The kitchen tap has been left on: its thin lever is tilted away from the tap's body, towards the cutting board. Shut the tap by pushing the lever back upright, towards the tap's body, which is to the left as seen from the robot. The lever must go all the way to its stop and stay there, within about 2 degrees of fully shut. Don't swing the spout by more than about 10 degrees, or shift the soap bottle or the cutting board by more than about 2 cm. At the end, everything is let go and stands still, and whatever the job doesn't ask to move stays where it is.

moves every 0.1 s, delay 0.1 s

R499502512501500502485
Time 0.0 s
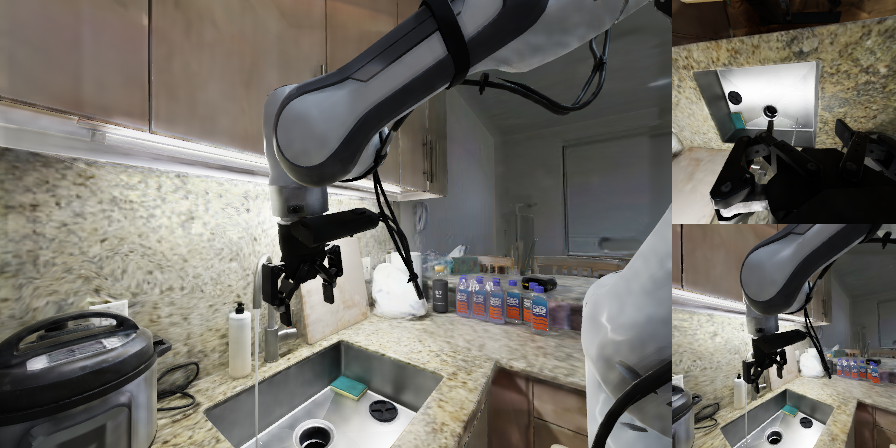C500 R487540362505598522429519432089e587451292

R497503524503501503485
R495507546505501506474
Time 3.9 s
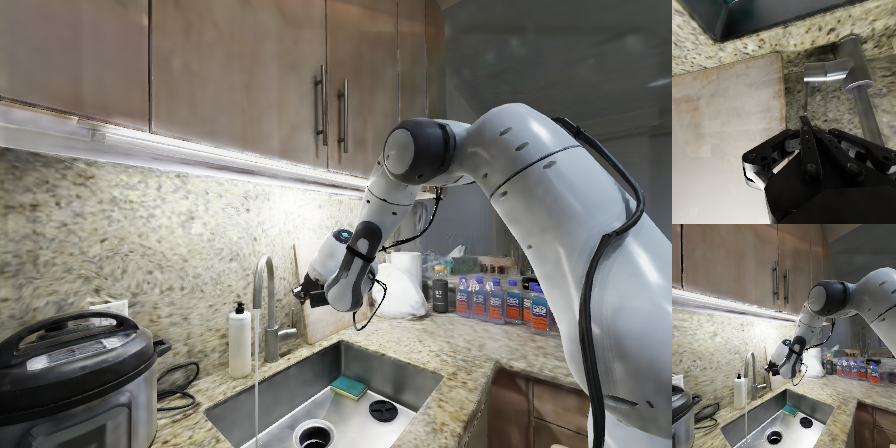C500 R468567479459567562416500445000e545472363

R488529527
R487527527
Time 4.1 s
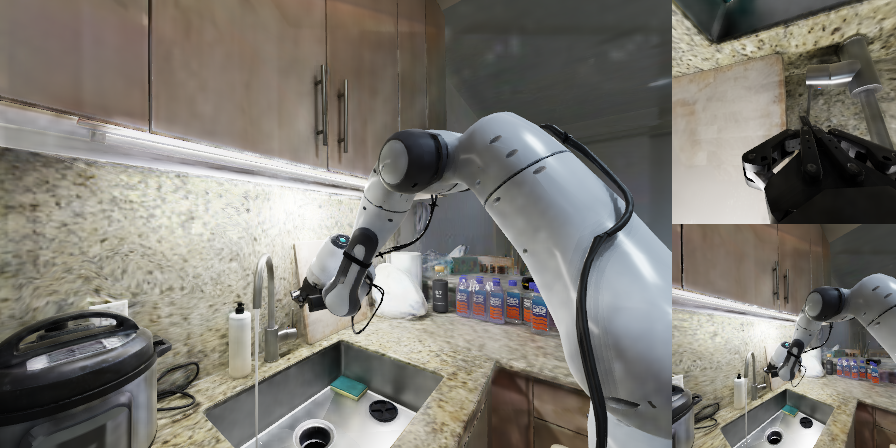C500 R467571482460567562416500445000e543475366

R487522525
R488518522
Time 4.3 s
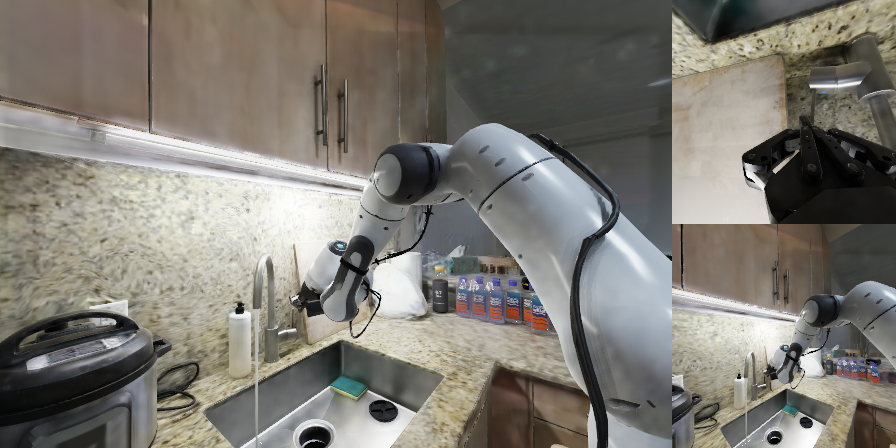C500 R465575485459567562416500446000e541479369

R491513518
R493510515
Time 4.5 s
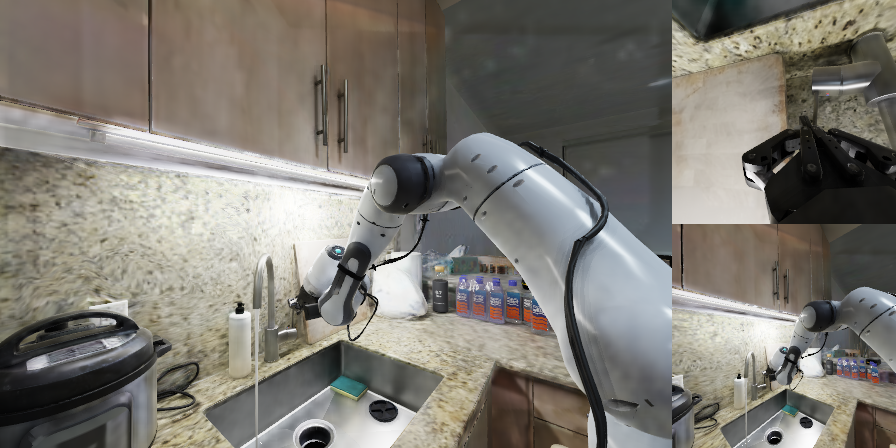C500 R463578488459567562416499446000e540483371

R494506510
R494503506
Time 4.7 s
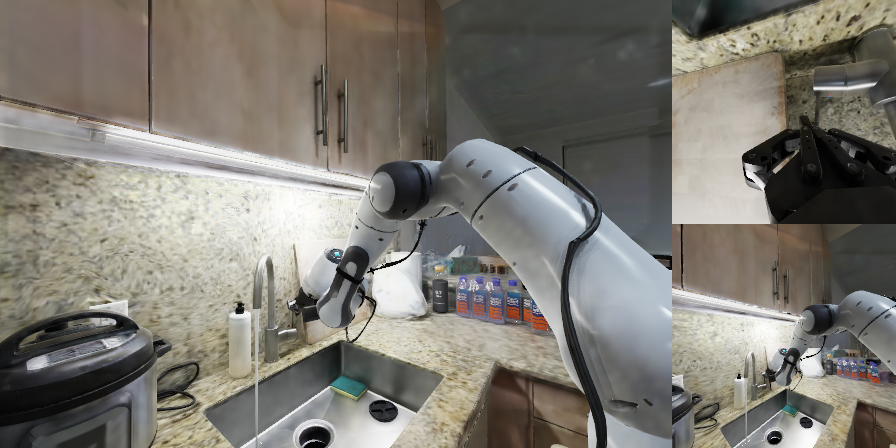C500 R462579489459566562416499445000e540485372

R492501501
R489500497499498498500
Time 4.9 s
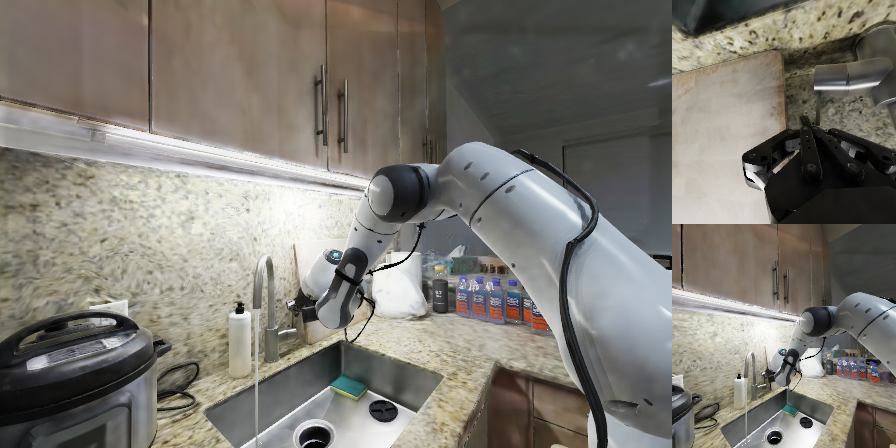C500 R461580490458566563416499445000e540486373

R486501492499497498500
R483501489499496498500
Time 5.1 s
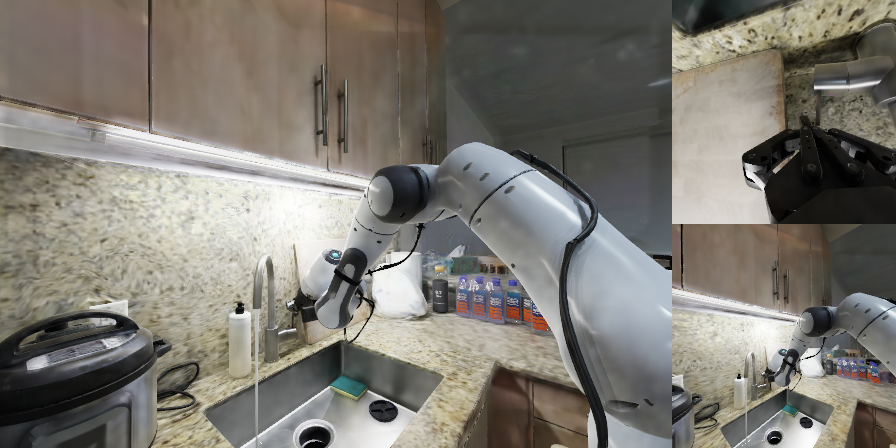C500 R461580490458566563416499445000e539486373

R483501488499496498500
R484502488499497498500
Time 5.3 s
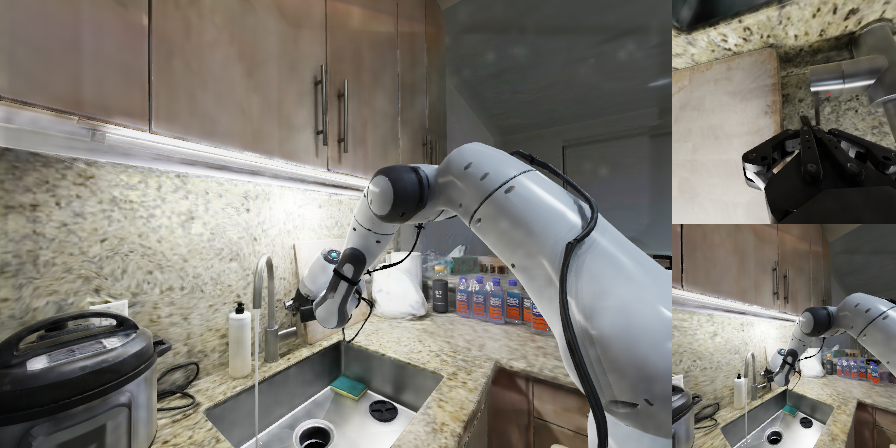C500 R459579489458566562417499444000e539486373

R487502489499497498500
R487502489499497498500
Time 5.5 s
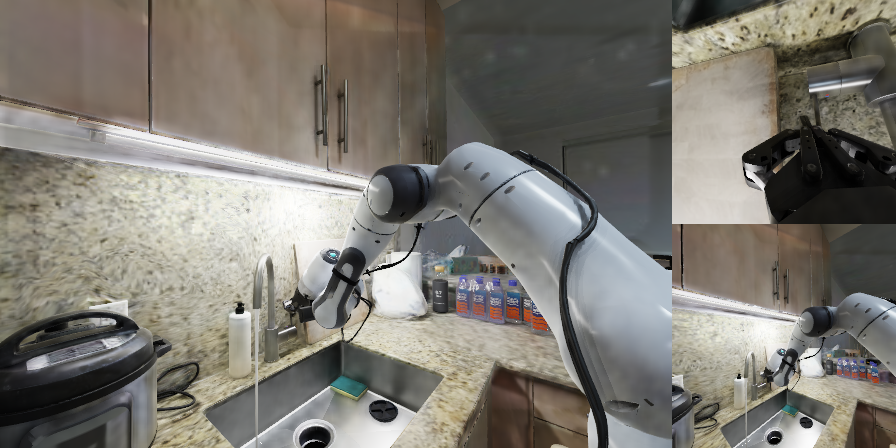C500 R459579489457566562417499444000e539486373

R496503495499499498500
R505504501499500498500
R510497495
R515489489
R521478478
R526468467
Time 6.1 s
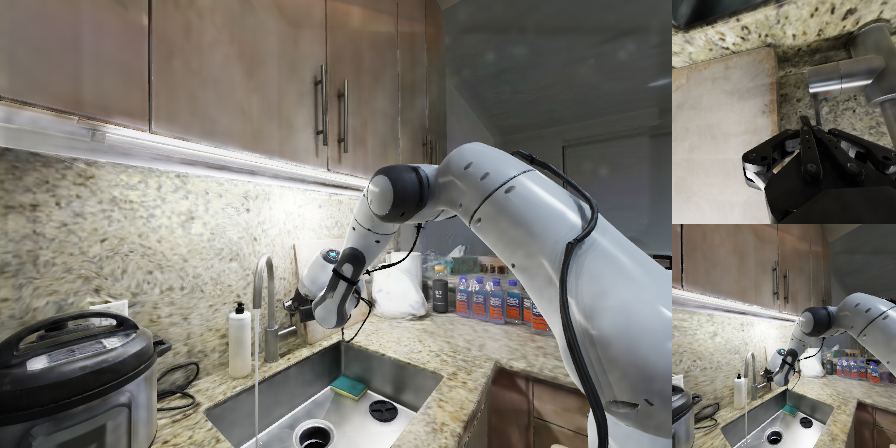C500 R459579489457566562417499444000e539486372

R530462459499500498540
R531461453498500498540
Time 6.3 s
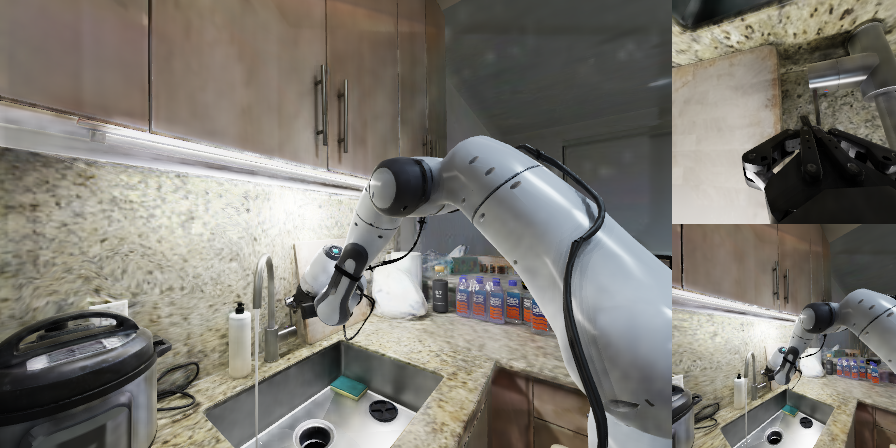C500 R461575487457565563417499444002e540482370

R528469457498500498540
R525478462497500498540
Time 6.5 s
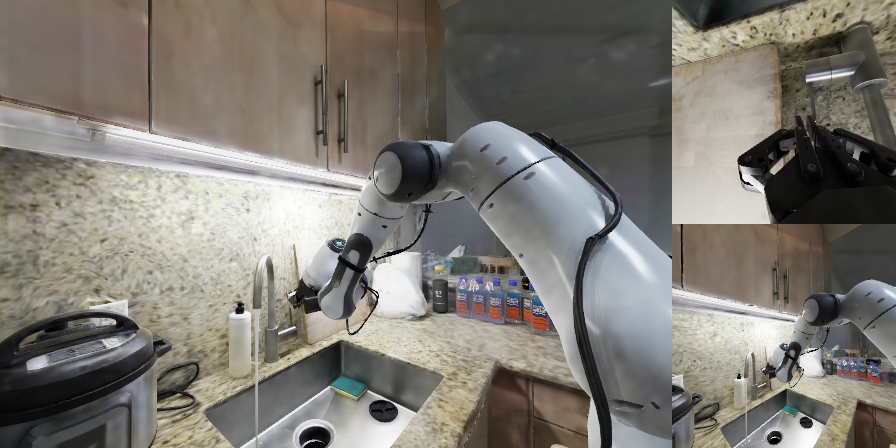C500 R463569483457565563417500444017e542477366

R520488471497500498540
R516495478498500498540
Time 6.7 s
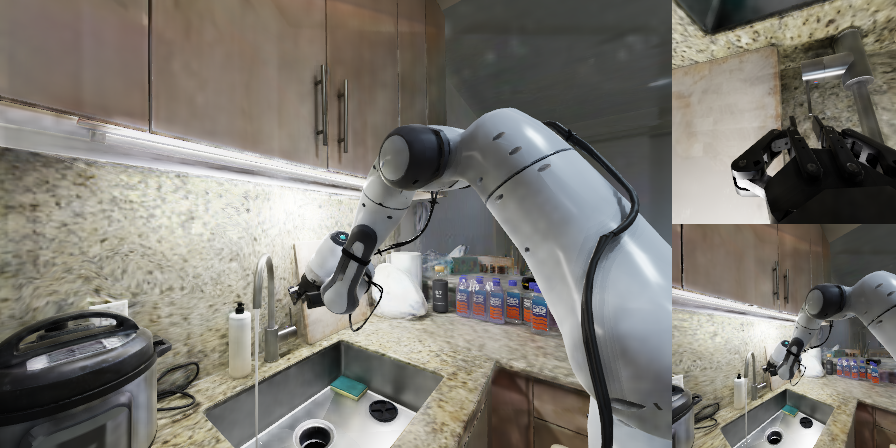C500 R466566480457565563417499444034e543472363

R512499483498500498540
R510500486498500498540
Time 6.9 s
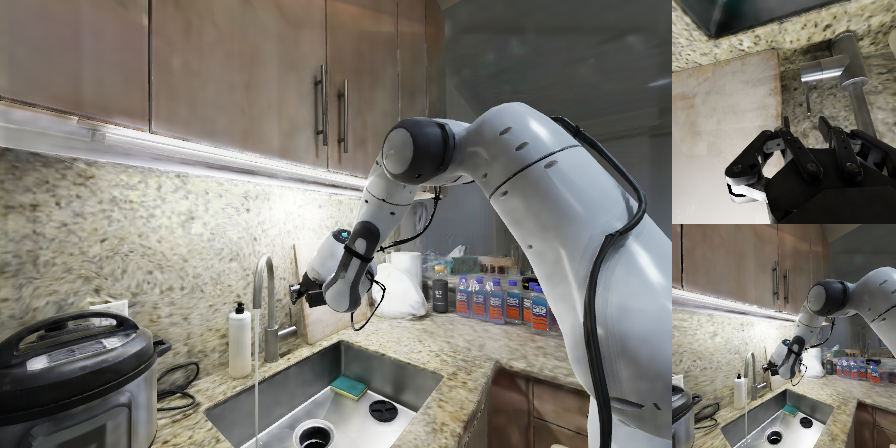C500 R467565478458566562417499444052e544471362

R508499488499499498532
R508498489499499499523
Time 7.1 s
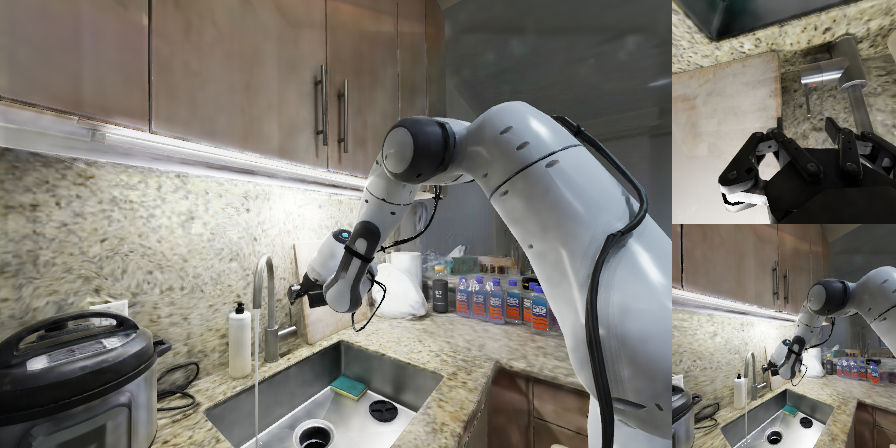C500 R467565477458566562417499444070e544470361

R507497490499499499514
R505497493499499499505
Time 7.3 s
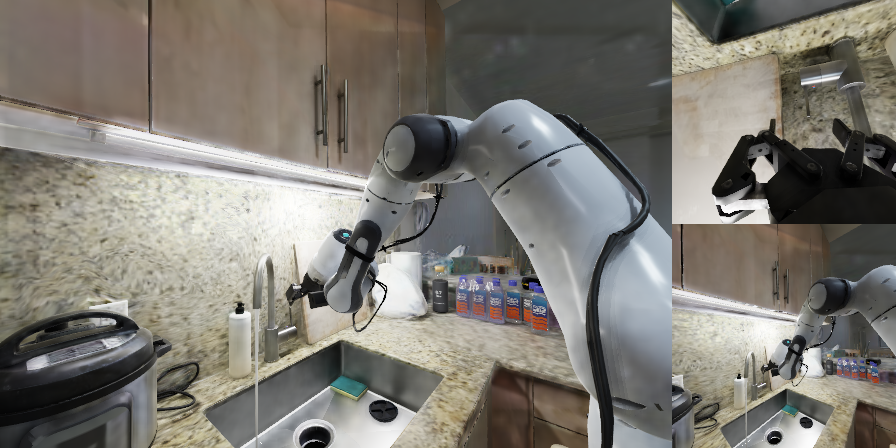C500 R468565476458566562417499445086e545470361

R503498496
R501500498
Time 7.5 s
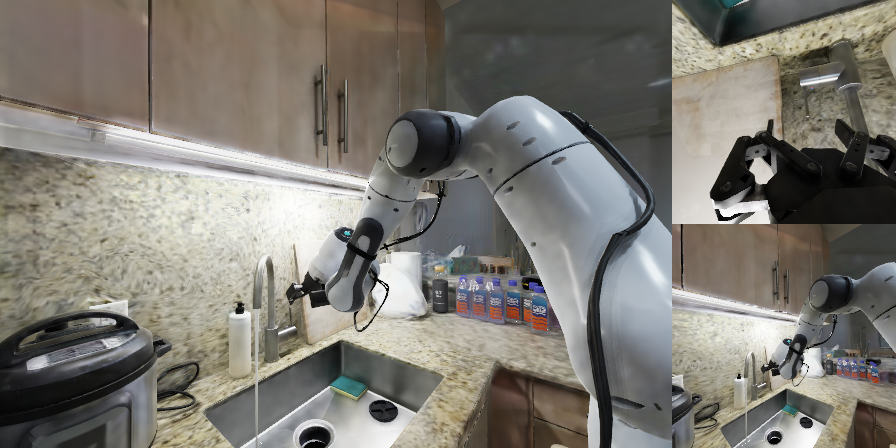C500 R469565475458567562417499445089e546469360

hold
R500502502
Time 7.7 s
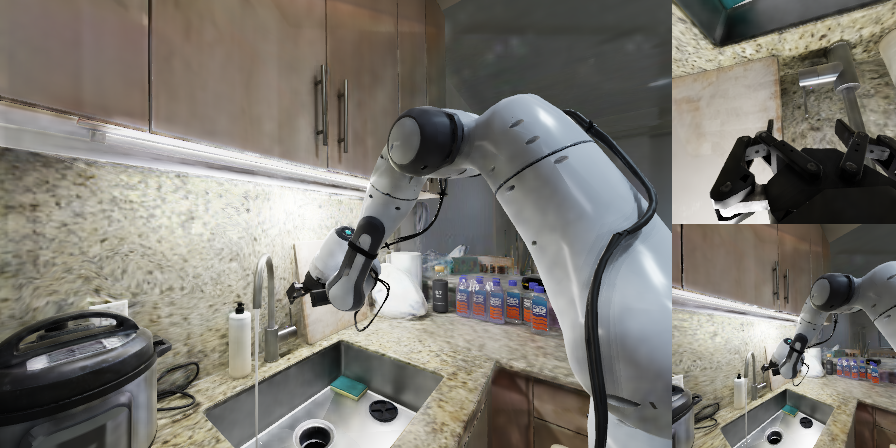C500 R469564474458567561417499444089e546468359

R500502502
R499501503
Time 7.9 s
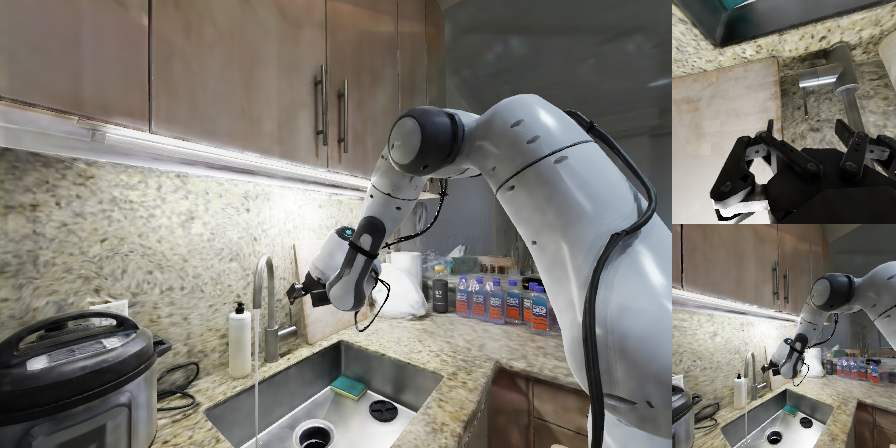C500 R469565474458567561417499444089e547468360

R499500503
R498499503
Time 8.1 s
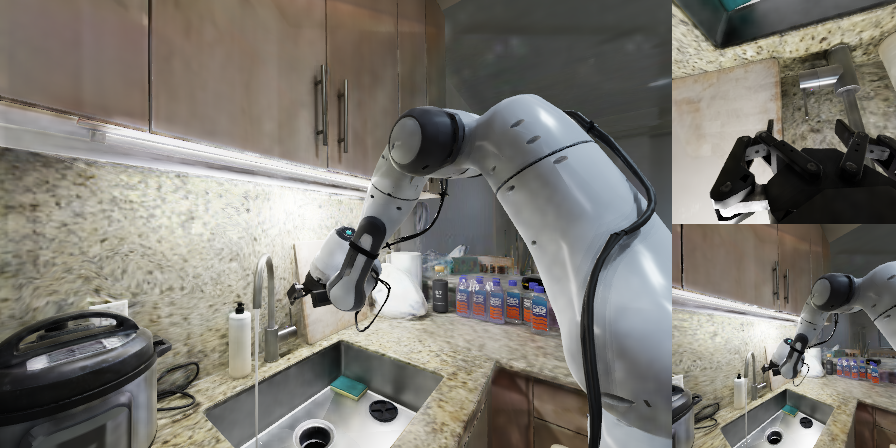C500 R469565474458567561417499444089e547468360

R498499503
R498499503
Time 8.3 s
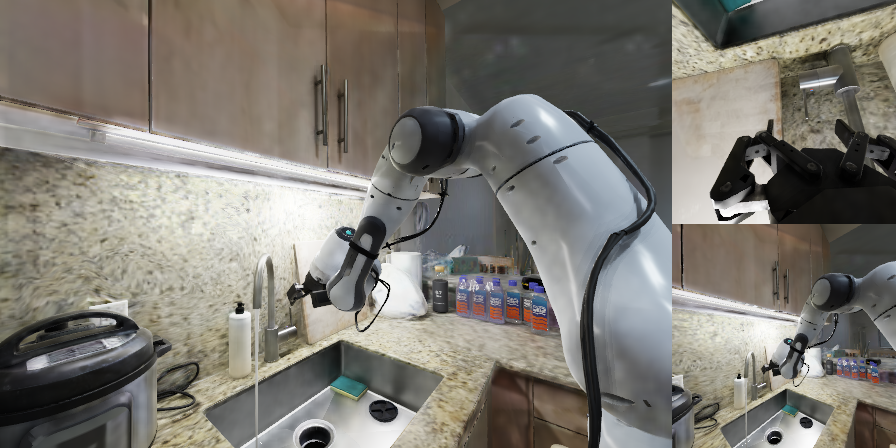C500 R469565474458567561417499444089e547468360

R499499503
R499500502
R499500502
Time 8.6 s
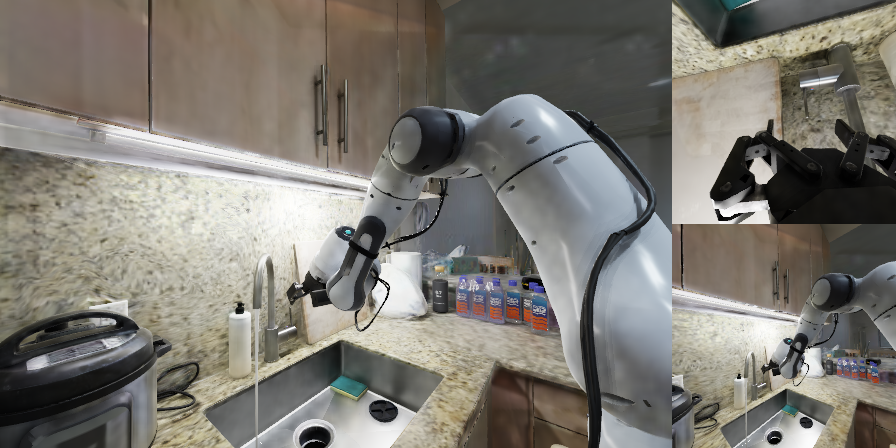C500 R469565474458567561417499444089e547468360

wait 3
R499502500
R499502500
R499502500
R499502500
hold
hold
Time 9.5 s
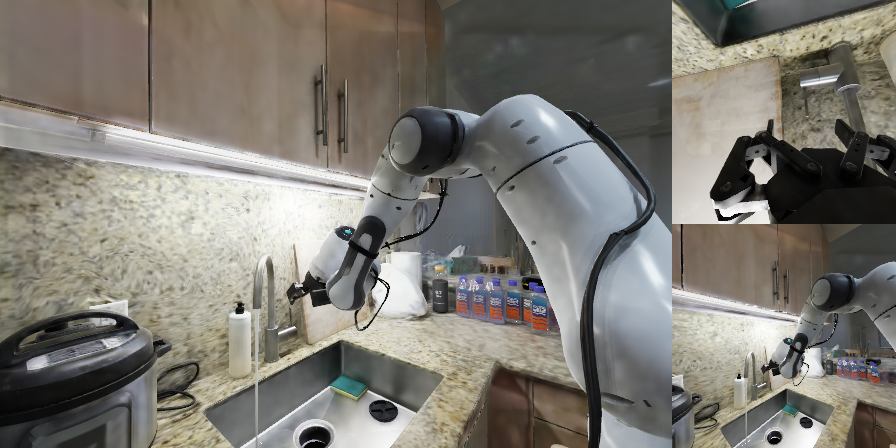C500 R469565475458567561417500444089e547468360

hold
hold
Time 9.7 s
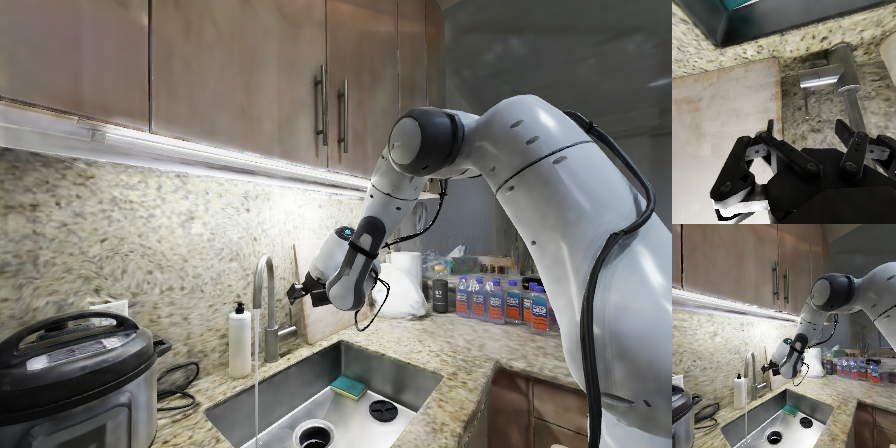C500 R469565475458567561417500444089e547468360

hold
hold
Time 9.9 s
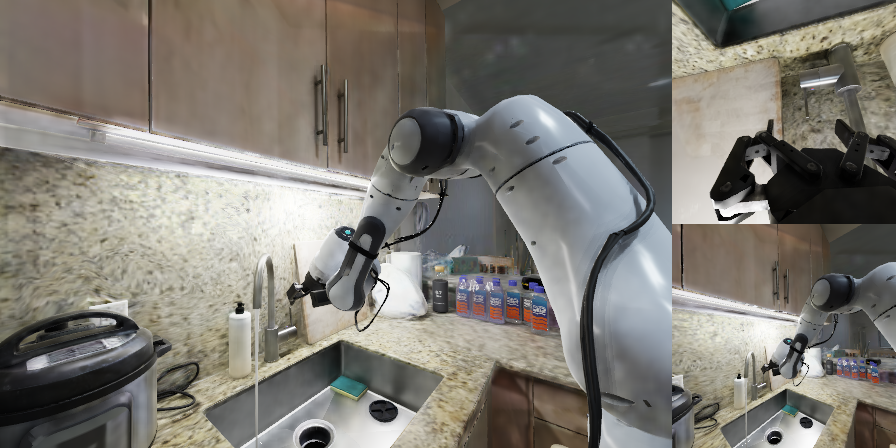C500 R469565475458567561417500444089e547468360

hold
hold
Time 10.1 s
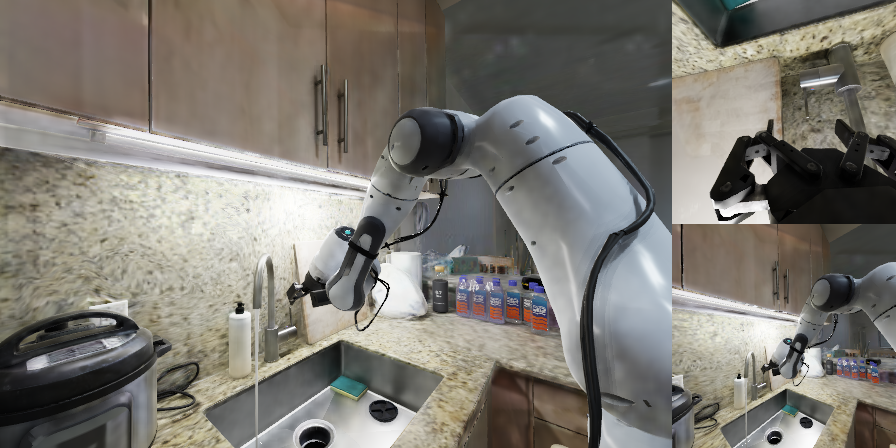C500 R469565475458567561417500444089e547468360

done
